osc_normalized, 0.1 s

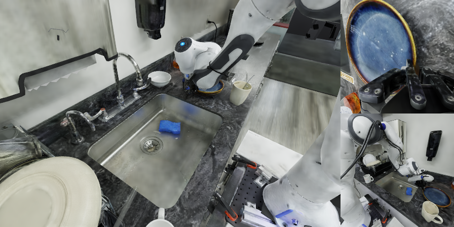R 541 -275 45, 0 -55 -84, -6 83 -55, 11. Camera 206 450 533, 43 -63 -65, -80 -60 5

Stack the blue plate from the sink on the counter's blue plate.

[0.000, 0.000, 0.000, 0.000, 0.000, 0.000, 0.93]
